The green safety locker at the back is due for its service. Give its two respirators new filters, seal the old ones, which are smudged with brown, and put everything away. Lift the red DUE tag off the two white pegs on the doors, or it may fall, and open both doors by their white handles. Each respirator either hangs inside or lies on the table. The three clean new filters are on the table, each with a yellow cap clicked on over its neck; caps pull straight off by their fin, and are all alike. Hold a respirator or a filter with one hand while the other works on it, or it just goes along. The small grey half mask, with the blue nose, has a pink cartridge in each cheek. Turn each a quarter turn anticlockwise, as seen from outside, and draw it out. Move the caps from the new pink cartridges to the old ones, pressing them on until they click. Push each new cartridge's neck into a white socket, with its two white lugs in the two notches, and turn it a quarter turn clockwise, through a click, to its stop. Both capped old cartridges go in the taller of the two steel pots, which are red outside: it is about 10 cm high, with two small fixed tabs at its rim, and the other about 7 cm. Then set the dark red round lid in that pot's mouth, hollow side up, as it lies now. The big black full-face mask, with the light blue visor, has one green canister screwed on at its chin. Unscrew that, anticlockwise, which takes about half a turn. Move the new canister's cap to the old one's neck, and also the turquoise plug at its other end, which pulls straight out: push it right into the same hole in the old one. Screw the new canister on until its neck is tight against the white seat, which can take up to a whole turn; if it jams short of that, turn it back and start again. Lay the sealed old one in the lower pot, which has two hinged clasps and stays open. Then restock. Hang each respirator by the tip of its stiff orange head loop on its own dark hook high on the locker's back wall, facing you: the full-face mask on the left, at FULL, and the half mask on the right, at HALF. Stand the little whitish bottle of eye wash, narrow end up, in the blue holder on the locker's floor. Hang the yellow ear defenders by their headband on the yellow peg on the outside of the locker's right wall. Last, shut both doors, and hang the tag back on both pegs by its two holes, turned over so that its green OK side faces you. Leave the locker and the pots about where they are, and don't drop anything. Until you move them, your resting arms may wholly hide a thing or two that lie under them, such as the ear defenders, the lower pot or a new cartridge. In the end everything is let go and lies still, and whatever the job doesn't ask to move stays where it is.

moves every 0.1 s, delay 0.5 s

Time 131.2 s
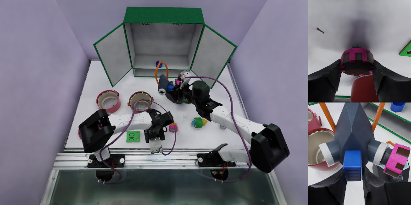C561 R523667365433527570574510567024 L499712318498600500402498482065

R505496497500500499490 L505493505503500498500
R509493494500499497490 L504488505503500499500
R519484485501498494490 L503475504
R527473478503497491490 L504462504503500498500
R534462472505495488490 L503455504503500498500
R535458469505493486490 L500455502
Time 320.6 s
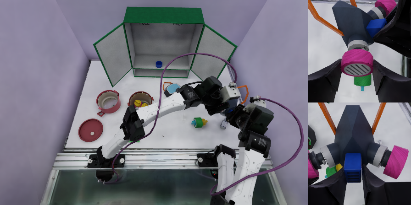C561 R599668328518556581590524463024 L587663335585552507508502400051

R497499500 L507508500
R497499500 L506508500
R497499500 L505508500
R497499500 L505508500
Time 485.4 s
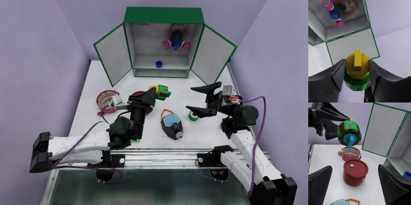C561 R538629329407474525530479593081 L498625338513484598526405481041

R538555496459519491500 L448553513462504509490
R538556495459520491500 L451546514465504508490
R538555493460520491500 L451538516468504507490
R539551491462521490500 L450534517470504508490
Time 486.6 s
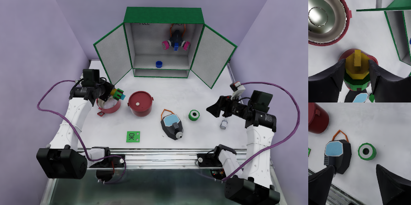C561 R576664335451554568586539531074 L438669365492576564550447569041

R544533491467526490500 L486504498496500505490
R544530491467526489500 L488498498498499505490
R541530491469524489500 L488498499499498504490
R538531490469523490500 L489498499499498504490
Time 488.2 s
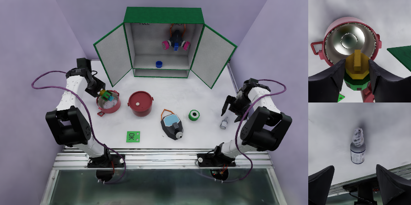C561 R611697335501600504586502450074 L419682371484590540555475580041

R498503493497501501500
R498502495
R499501497
R499500498
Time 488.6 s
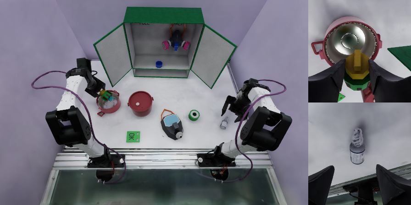C561 R611698335501600504586501449074 L419682371484590540555475580041

hold
hold
L500503501500501499490
L500505502499501498490
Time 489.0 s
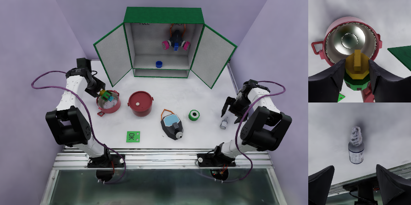C561 R611699334500600502585501448074 L419682371484590540555475580041

L500512503498501497490
L500517504498501497490
L501522504499502497490
L502526504501502498490
R500504500 L503531502
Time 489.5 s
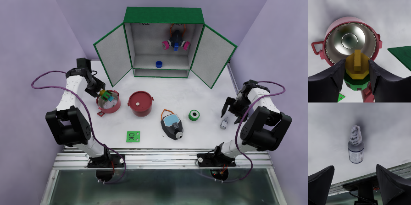C561 R611699333500600501585501448074 L419682371484590539555475580041

R500508498500501500500 L503535501
R500517497 L503533503
R501523498501502500500 L503530505
R502519502 L502522505
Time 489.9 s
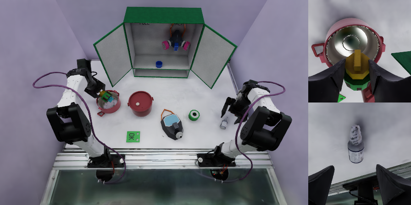C561 R611699333500600501585501448074 L418686372485592537555477581041

R504519505503502499500 L502517505
R504517508503502499500 L503514504
R504518507503501499500 L503514502
R503516506503501499500 L504514500
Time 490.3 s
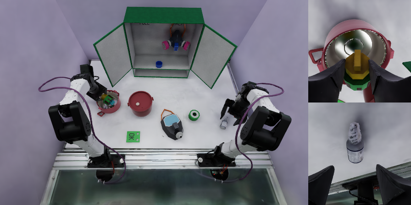C561 R610701331499600499585500448074 L418695371486592536555477581041

R503513506503501499500 L504514499
R504511507503501499500 L504512499
R504511507503500499500 L504512499
R503511506 L504512498
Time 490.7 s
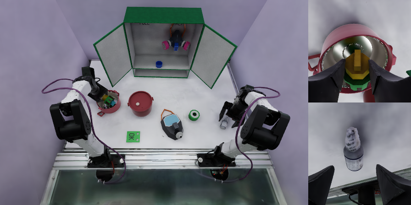C561 R610706330499600498585500447074 L418698372485592537555476580041

R502510504 L504512498
R503508505 L504512498
R503506505 L504510498
R502504505 L504509498
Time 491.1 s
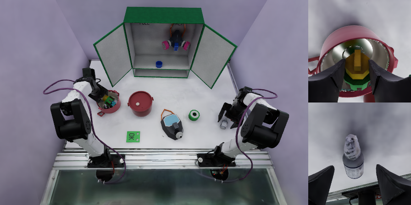C561 R610710330499600498584500446074 L418700373485591538555476580041

R502503504 L504508497
R502503503 L504508497
R502502503 L504508497
R501502502 L504507497
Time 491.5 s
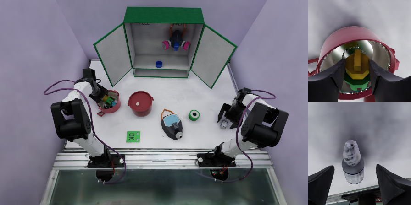C561 R610713330499600499584500446074 L418702373485591538555476580041

L503503499
L502502499
L502501498
L502501497
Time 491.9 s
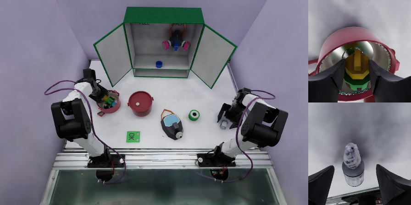C561 R610713331499600500584500446074 L418702373485591538555475580041

L502501497
L501501497
L501501497
L501501497
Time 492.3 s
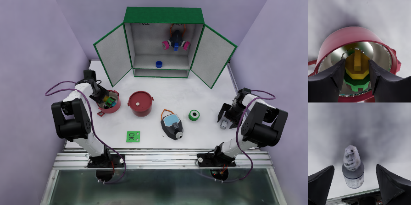C561 R611714331500600501584500446074 L418703373486591539555474579041

L501501497
L501501497
L500501497
L501501497
L500501497
L501501497
L500501497
L501501497
R500499500500500500460 L500501498
R500499500500500500460 L501501497
R500500501500500500460 L500501498
R500500501500500500464 L501501498
R500500501500500500467 L500501498
R500500501500500500467 L500501498
R500500501500500500467 L500501498
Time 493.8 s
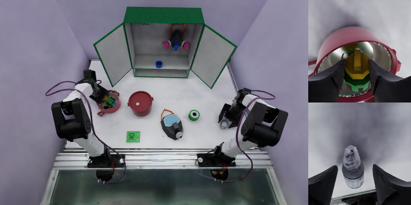C561 R611714331500600501584500446049 L418703373486591539555474579041

L501501498
L501501498
L501501498
L500501498
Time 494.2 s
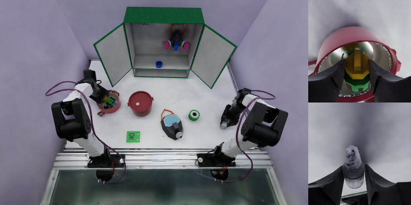C561 R611714331500600501584500446034 L418703373486591539555474579041

L500501498
hold
L500501499499500499514
L501501499499500499510
L500500500500500499510
L499497506
L497497507503500501500
L497497507503500502500
R501494501 L498492507503500502500
R501488501 L498487507503500502500
R496475502503499499490 L498475507503500501500
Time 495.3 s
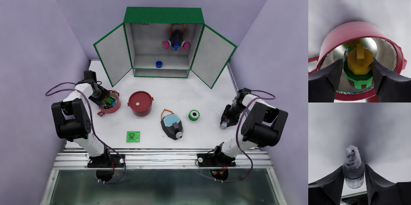C561 R611714331500600501584500446034 L419705370488593536555476580051

R491462505506498498490 L498463507503500501500
R478452511514496496490 L498451508504500502500
R466445517522494494490 L499444508505500502500
R451447525529492493490 L499447505505500502500
R443453529532492493490 L498452503504500502500
R440463531532493494490 L499464502503500501500
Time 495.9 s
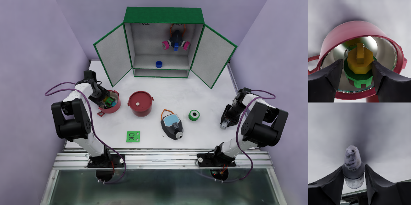C561 R610712331499600500584500446034 L420703370488593535555477580051

R443469537532495494490 L499474502503500501500
R448470546533498493490 L499481502503500501500
R451469553535499493490 L499484504504500502500
R453468559536500493490 L498483506505500502500
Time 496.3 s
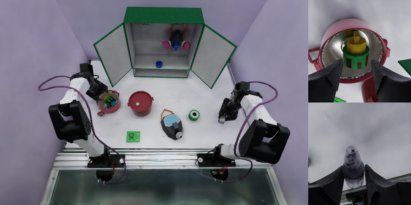C561 R600697337505598522590505456034 L419692372488592536555476580051

R455467563537501494490 L498483508506500502500
R456467567537501495490 L497483509506500502500
R456466570537500496490 L498484508506500502500
R455461572538500497490 L498487506505500502500
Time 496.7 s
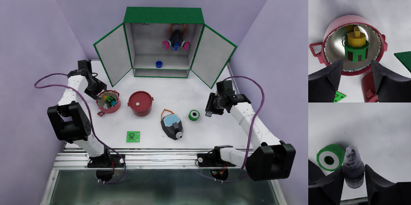C561 R579688345505588547596510472034 L419688371488593534555477580051

R454457574538499497490 L498493503503500501500
R452452575538497497490 L499498503
R451445578539496498490 L499502502
R450441578540496499490 L499502502
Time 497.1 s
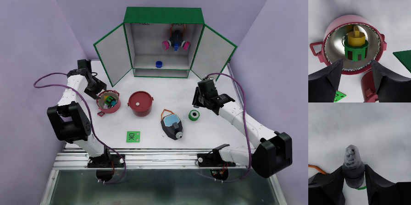C561 R563685359506573569598508483034 L419686371488593536555476580051

R450440576539496500490 L499502502
R450441574538496500490 L499502502
R451441572537495501490 L499502502
R454441568535495501490 L499502502
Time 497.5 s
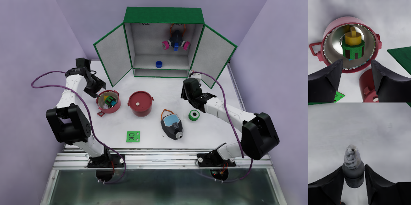C561 R550685376505556583600504491034 L419683372487591539555474579051

R456441564534495501490 L499502501
R465443550529496502490 L499502500
R472446538525497503490 L500503500
R483451521519497503490 L500503500
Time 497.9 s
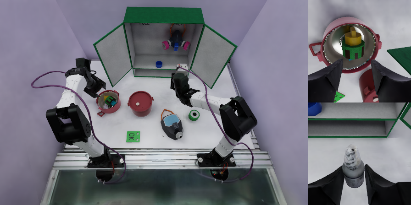C561 R535682397501534594600500499034 L419683372487591539555474579051

R488453511516498504490 L500503500
R492458505513498505490 L500503500
R492461503512498505490 L500503499
R493464503511498505490 L500502499
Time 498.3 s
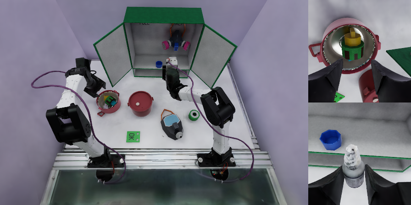C561 R524679415497514599600496503034 L419683373487591540555474579051

R492465503510498505490
R493468502509498505490
R494474501507499504490
R496483499504499503490
